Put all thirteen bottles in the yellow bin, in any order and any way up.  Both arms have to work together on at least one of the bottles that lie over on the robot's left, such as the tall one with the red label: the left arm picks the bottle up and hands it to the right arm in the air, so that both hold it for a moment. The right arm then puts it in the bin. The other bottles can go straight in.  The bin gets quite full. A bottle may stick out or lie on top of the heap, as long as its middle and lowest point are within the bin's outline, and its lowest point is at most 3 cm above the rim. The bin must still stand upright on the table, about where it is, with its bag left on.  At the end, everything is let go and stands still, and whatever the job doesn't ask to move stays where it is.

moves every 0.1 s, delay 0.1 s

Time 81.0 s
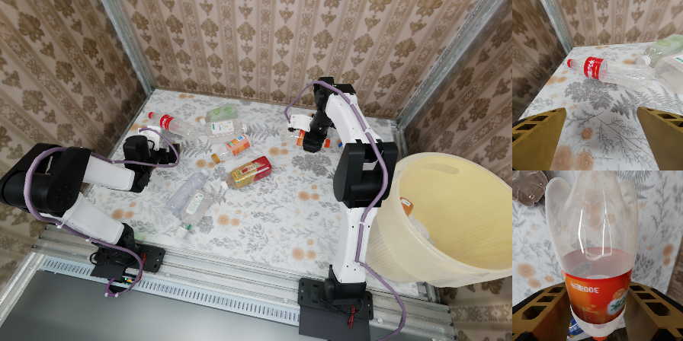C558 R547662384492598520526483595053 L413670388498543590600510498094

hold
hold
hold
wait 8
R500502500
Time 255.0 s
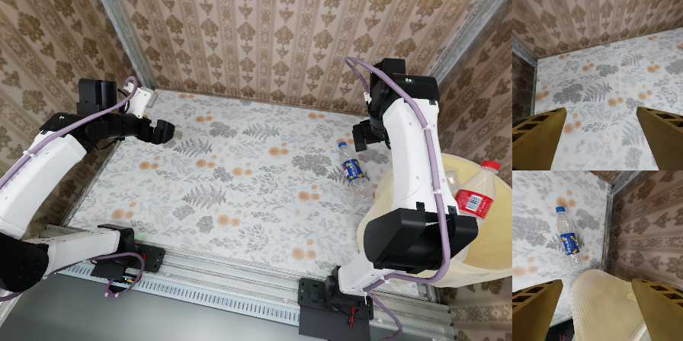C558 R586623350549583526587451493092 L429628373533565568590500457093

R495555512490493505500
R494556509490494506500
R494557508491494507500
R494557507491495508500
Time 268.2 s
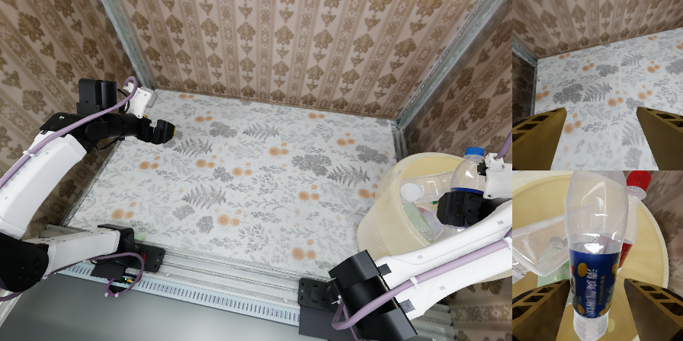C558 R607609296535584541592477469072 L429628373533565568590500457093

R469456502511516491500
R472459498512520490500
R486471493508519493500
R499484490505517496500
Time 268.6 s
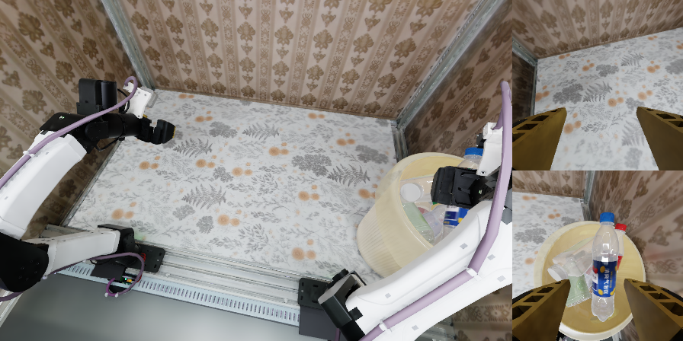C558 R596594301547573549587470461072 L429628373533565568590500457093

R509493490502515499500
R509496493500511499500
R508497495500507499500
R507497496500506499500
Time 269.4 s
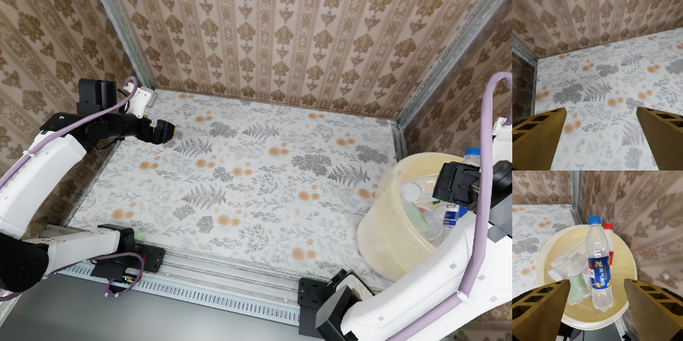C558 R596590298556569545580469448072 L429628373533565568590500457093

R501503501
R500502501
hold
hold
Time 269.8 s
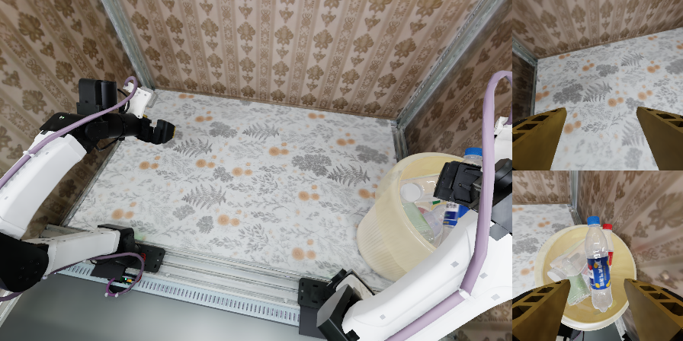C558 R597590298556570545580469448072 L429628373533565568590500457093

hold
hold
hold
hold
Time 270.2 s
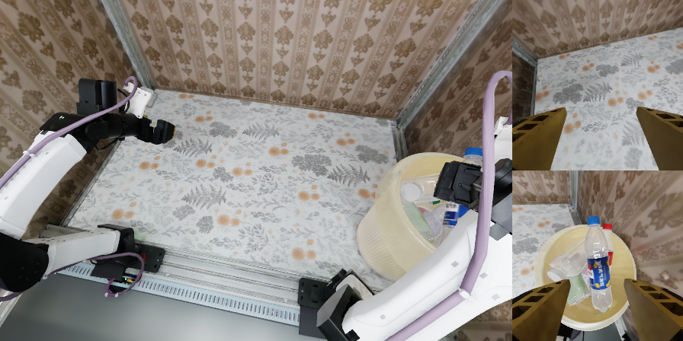C558 R597590298556570545580469448072 L429628373533565568590500457093

hold
hold
hold
hold
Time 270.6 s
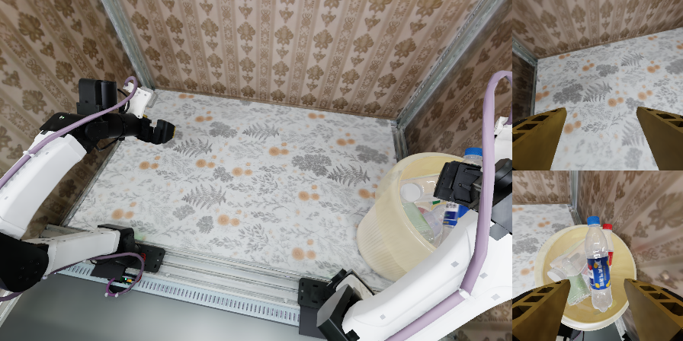C558 R597590298556570545580469448072 L429628373533565568590500457093

hold
hold
hold
hold
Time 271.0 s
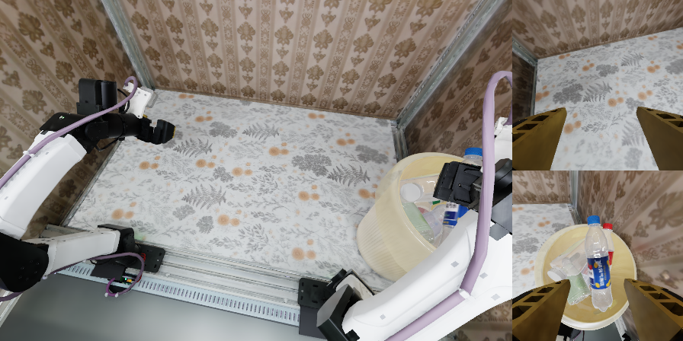C558 R597590298556570544580469448072 L429628373533565568590500457093

done
